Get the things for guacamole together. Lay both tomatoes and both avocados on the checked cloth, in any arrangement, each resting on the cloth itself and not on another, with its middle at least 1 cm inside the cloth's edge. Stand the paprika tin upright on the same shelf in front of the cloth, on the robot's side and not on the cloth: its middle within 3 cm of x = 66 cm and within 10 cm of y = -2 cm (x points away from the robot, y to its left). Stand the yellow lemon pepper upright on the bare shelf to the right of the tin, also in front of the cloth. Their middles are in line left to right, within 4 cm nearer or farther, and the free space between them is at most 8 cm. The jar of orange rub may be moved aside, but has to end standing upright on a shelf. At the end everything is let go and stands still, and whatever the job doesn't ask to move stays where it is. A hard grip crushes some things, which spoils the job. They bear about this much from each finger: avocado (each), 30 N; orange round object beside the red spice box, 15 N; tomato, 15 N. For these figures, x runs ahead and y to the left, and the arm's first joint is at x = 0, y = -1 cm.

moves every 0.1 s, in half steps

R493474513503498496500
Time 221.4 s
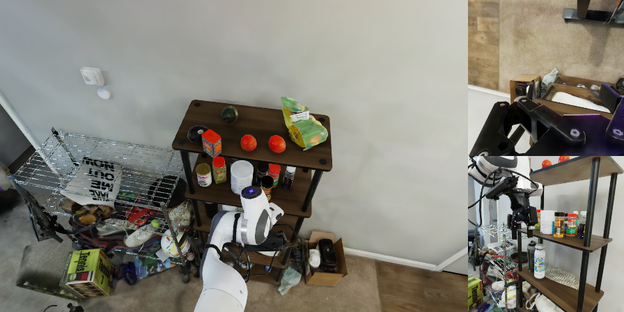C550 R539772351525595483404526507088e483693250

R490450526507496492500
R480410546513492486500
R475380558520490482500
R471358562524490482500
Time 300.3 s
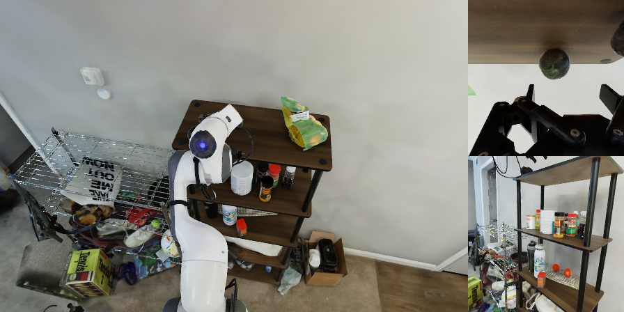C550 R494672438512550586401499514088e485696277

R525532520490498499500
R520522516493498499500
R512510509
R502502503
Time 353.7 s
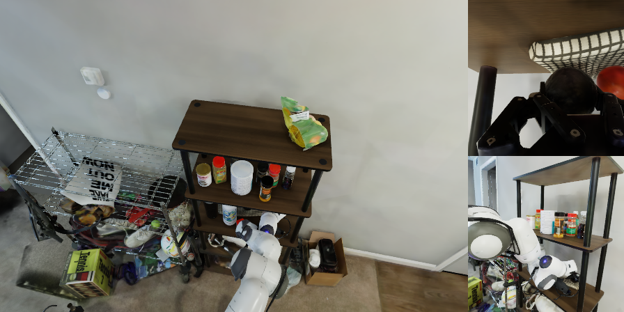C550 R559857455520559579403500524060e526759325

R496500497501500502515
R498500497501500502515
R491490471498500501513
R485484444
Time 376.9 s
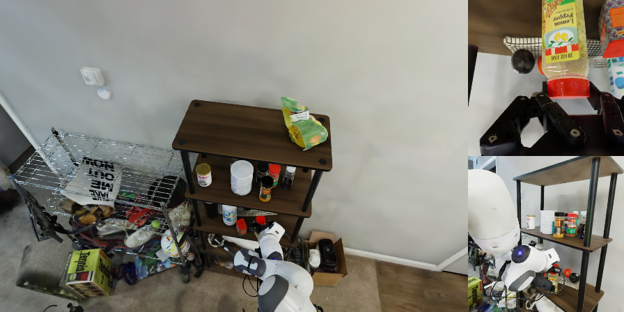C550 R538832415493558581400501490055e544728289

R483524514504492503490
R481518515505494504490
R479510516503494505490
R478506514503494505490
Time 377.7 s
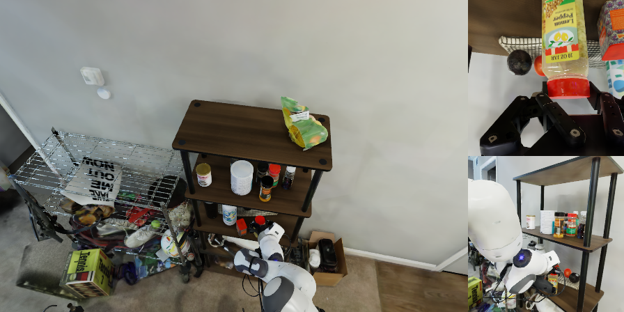C550 R537834417490556582401500488055e548733289

R491506505
R497504502
hold
hold
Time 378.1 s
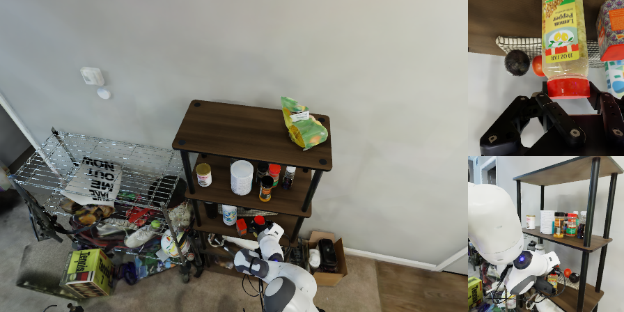C550 R536835417489555583401500487055e548734289

hold
hold
hold
hold
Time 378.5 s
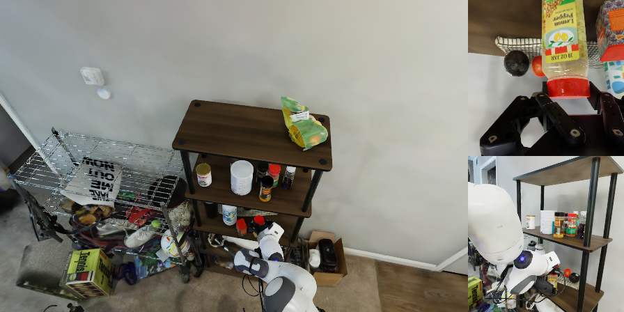C550 R536835418489556582401500487055e548734289

hold
hold
R502498499499502498533
R502498499499502498533
R502498499499502498532
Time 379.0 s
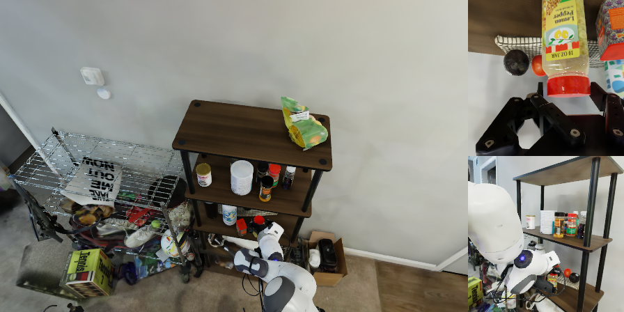C550 R536834418489556582401500487071e548734290

R502502495497502499522
R501506493498502501513
R502510492
R500512491
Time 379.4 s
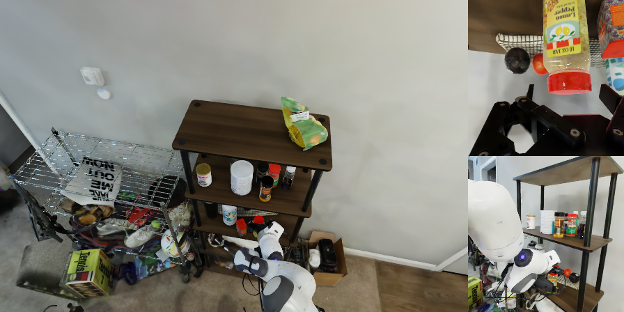C550 R536834418490556582401500487088e547733290

R499510494
R497506495
R496502497
hold
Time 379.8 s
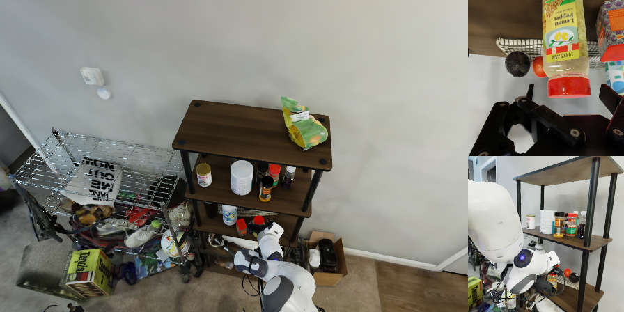C550 R536835417490556582401499488088e547733290

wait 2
R502488478
R505478456
R505466431499504498500
R503454411496506497500
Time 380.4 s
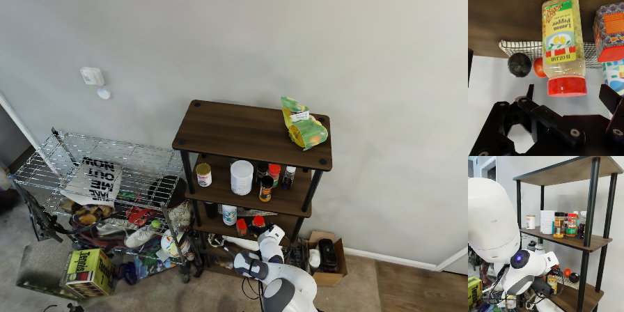C550 R537833413491556582401499489088e547730287

R499456420496506497500
R487446411489514497500
R477438405483524498500
R467430401478532498500
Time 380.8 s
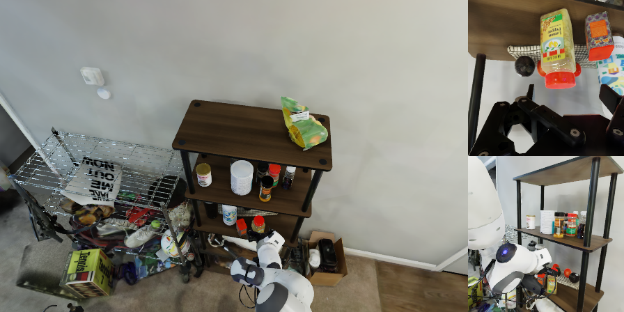C550 R536827402496560580400498497088e539719281

R462426395473538497500e292346465
R467432401475536496500
R476444404474534494500
R494474423475524493500
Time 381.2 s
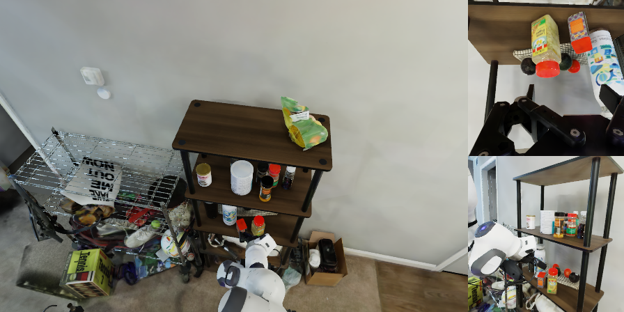C550 R528816391507566575401495513088e516702277

R509496447480516493500
R515506469486508492500
R508500491494502497500
R504496503
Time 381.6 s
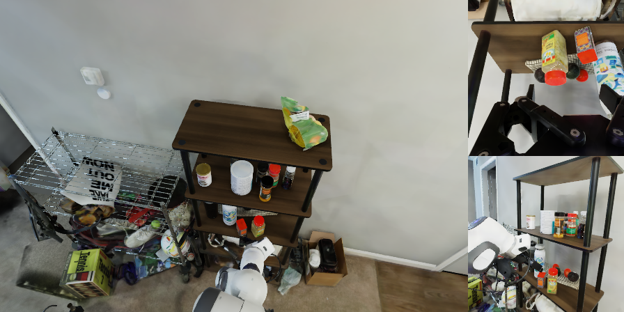C550 R530817384514570570402500519088e503697276

R500494509
R500494512
R500492512
R498492513
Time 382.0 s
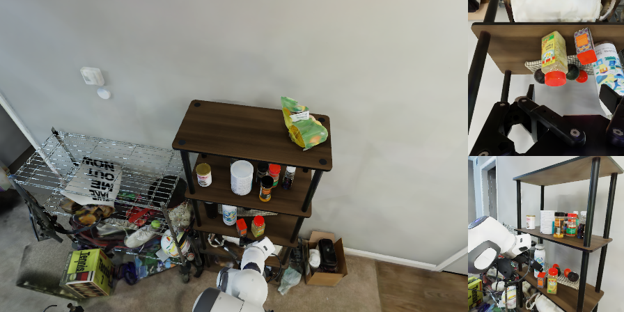C550 R530817385513571569402500519088e503697275

R499494510
R500496504
hold
hold
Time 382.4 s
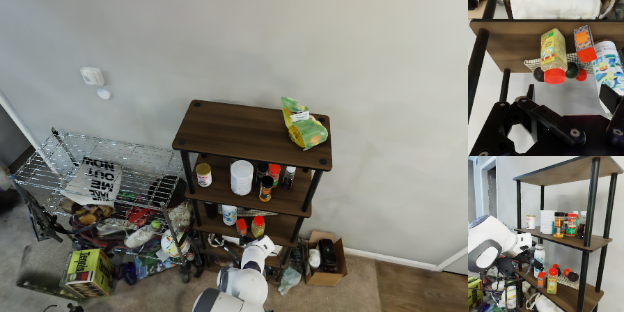C550 R530816386513571570402500518088e503697275

hold
hold
R495494503500508500500
R492488507502514499500
R488476511501522497500
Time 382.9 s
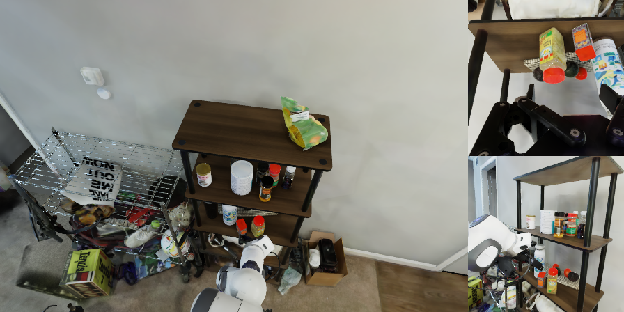C550 R529815386513570570402498521088e500697276

R487468514502530495500
R487466514502532492500
R490464515501532490500
R498470508501524490500
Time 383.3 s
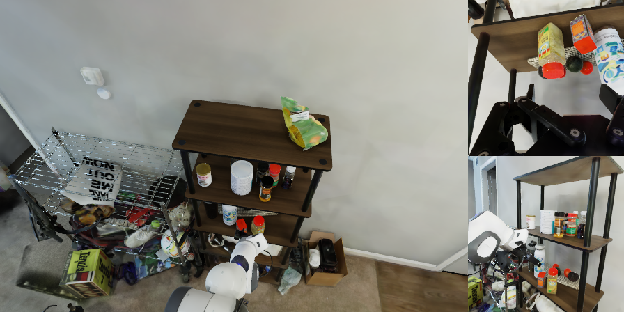C550 R525812389522570568406497534088e485696278

R505476504501516490500
R512482500502510492500
R515488498503506496500
R511492499
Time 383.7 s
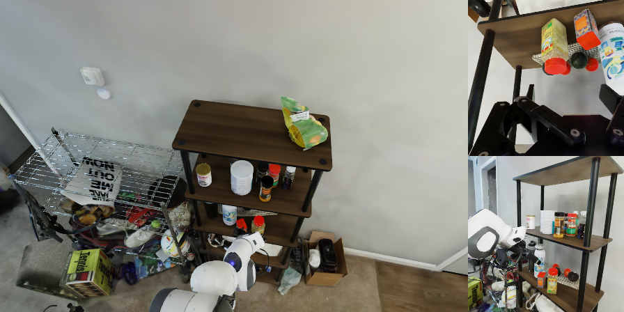C550 R526810389527569567407500537088e476697279

R508494498
R503496498
hold
hold
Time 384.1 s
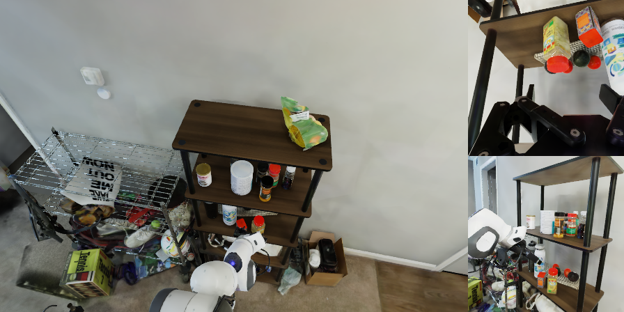C550 R526809389528569567408499539088e476697279

hold
hold
hold
hold
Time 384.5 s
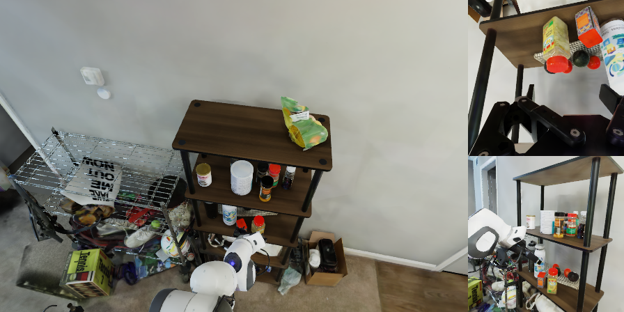C550 R526809389528569567408500539088e476697279

hold
hold
hold
hold
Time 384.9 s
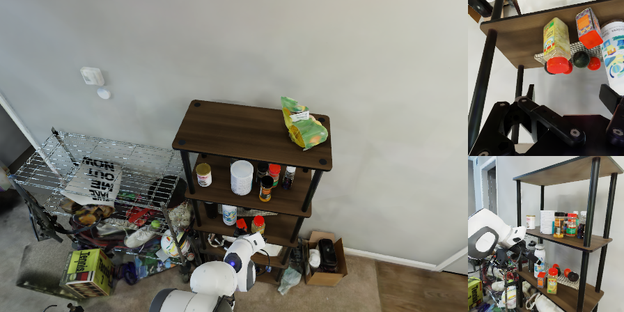C550 R526810389528569567408500539088e476697279

hold
hold
hold
hold
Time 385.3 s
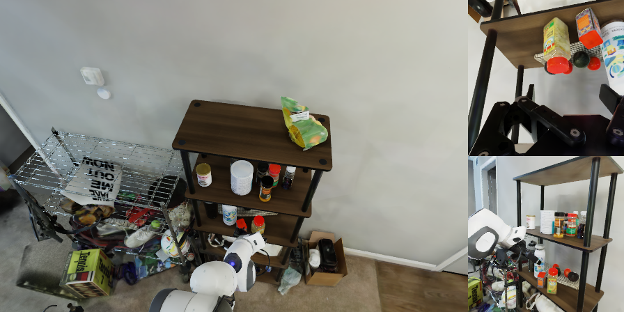C550 R526810389528569567408500539088e476697279

hold
hold
hold
hold
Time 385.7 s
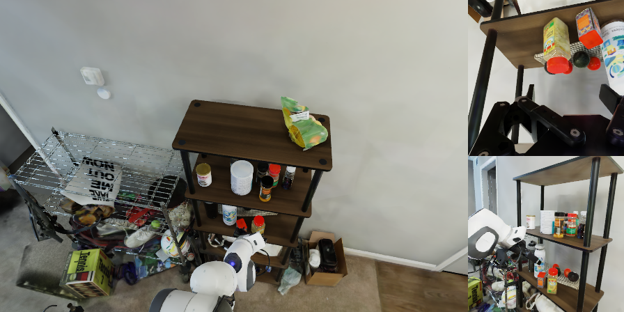C550 R526810389528569567408500539088e476697279

hold
hold
hold
hold
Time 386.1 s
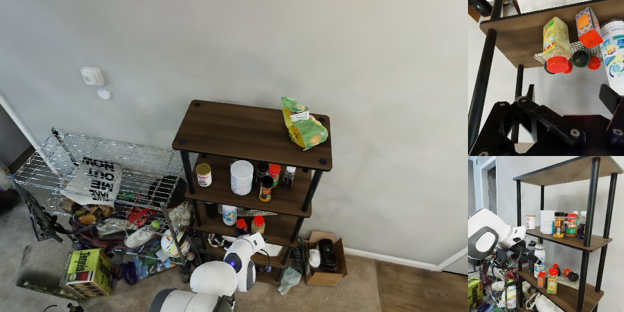C550 R526809389528569567408500538088e476697279

done
